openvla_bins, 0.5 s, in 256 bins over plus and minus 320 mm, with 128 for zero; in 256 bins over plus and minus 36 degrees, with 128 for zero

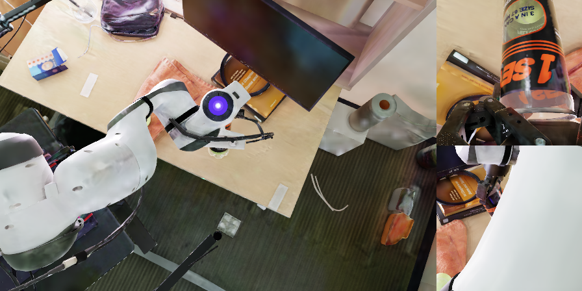R 8 -101 1076, 3 -4 100, -100 -8 2, 76. Camera 1208, 0 -21 -98

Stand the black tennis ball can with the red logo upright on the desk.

117 138 125 184 148 167 102
